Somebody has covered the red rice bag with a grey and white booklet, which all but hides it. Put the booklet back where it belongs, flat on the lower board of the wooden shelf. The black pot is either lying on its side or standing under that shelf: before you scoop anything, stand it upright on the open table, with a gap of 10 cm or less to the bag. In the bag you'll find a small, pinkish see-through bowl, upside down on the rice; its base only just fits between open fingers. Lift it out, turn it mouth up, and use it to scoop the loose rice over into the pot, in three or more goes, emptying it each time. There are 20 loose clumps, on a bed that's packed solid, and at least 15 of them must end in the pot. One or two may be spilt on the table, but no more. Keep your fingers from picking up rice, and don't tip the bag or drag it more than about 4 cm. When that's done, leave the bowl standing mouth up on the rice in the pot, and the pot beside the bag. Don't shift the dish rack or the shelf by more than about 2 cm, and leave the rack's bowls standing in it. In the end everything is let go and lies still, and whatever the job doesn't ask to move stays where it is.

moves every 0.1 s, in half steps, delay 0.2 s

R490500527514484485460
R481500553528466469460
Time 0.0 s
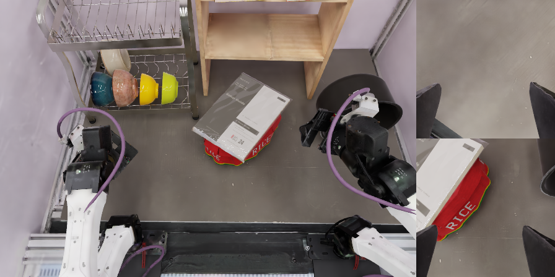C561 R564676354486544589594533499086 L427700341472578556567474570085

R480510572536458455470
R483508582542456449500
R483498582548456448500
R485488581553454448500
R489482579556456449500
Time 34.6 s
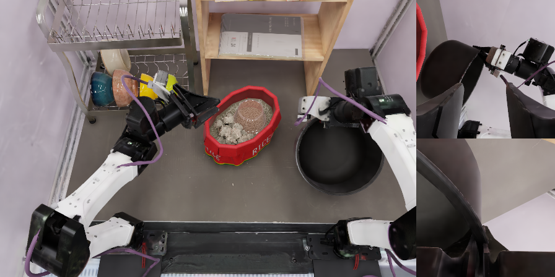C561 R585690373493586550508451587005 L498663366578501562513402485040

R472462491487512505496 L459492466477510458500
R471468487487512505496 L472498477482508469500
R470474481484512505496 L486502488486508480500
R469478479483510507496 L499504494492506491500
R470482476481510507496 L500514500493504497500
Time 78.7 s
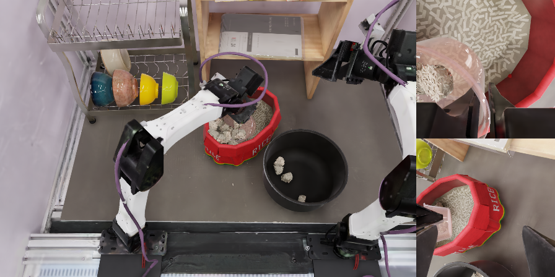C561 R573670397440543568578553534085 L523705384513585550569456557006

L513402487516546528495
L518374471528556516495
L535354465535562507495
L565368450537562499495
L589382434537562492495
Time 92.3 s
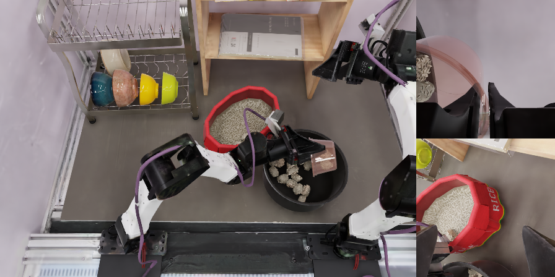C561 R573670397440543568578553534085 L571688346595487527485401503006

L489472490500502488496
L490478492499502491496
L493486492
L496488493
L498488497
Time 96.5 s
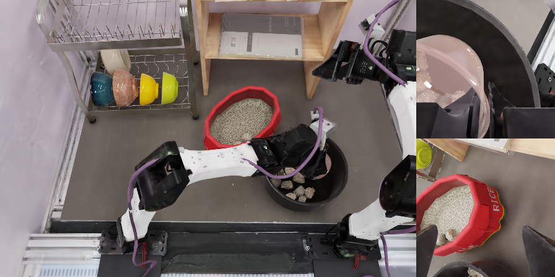C561 R573670397440543568578553534085 L574704336582553521548458423006

L470580492518526557496
L463580492513524557496
L458576492511524558496
L455576492509522558496
L453574491509524558496
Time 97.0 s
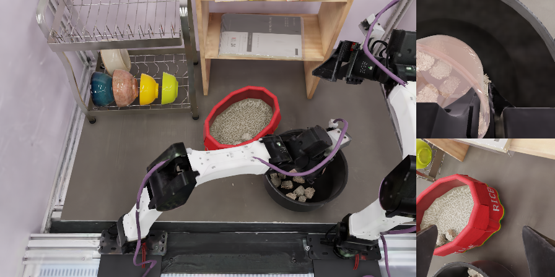C561 R573670397440543568578553534085 L570709335568571519542483411006

L452572494509522558496
L446570495510524559496
L443568494510524559496
L439566495511524561496
L437564496509522562496
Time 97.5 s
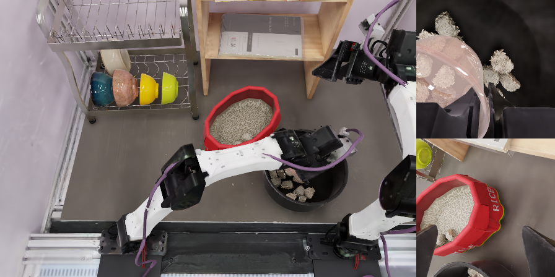C561 R573670397440543568578553534085 L565713336551584516531499405006

L454558497510520552496
L470554501509516543496
L476550498506512534496
L480546498502506527496
L476546495499502522496
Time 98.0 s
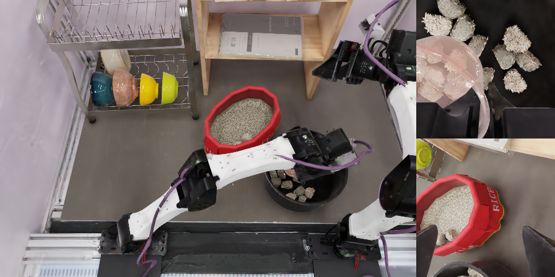C561 R573670397440543568578553534085 L562715336536592518519511403006

L481544495500500519496
L484544496499500517496
L486544496499500514496
L488540495498500513496
L493526497499500510496
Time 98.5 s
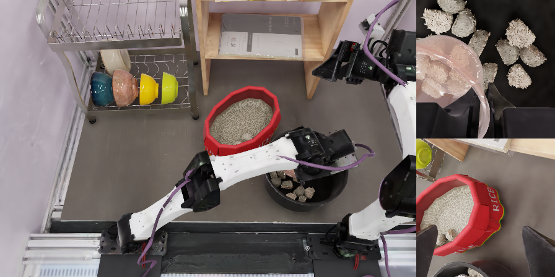C561 R573670397440543568578553534085 L560717336531594517518512402006

L495514496
L497506499
hold
L503490501
L503490501
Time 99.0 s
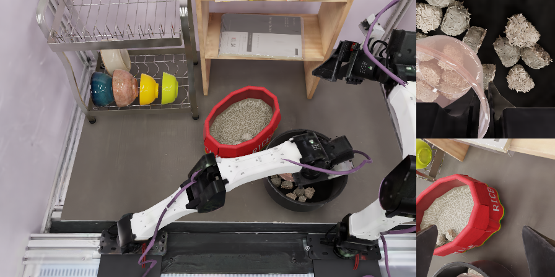C561 R573670397440543568578553534085 L559722335525595517516513402006

L504490502
L504490502
L504492502
hold
hold
hold
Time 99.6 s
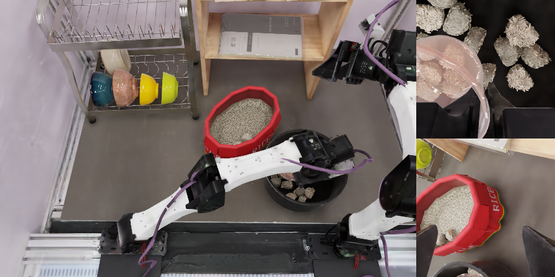C561 R573670397440543568578553534085 L559721336526595517517513402006

L498506501
L500512500
L500514500
L503512501
L500514500
L500500500500500500496
L500500500
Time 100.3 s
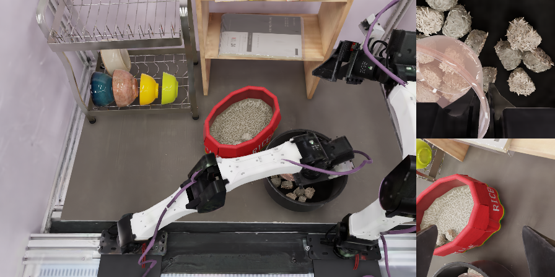C561 R573670397440543568578553534085 L560722336526595518517514402006

hold
L500506500
L496516498
L495518499
L496518498
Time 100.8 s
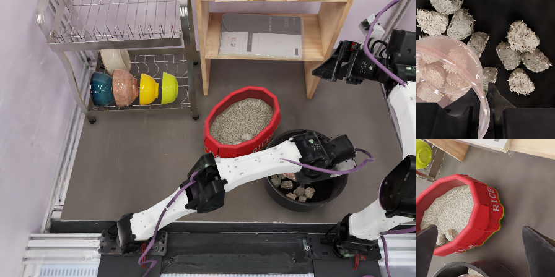C561 R573670397440543568578553534085 L561720336528594519517514402006

L497518499
L499516498
L499508498
hold
hold
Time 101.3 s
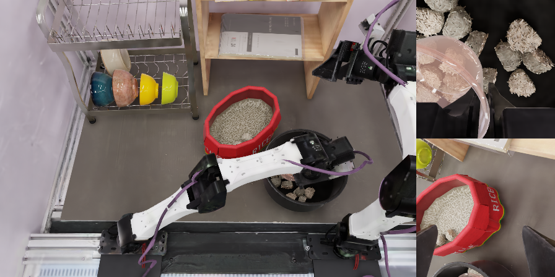C561 R573670397440543568578553534085 L560723336526595518516514402006

hold
L500498500501500497520
L500498500501500497520
L500500500501500497517
L503490501
L508484502501500495500
L508480502503500493500
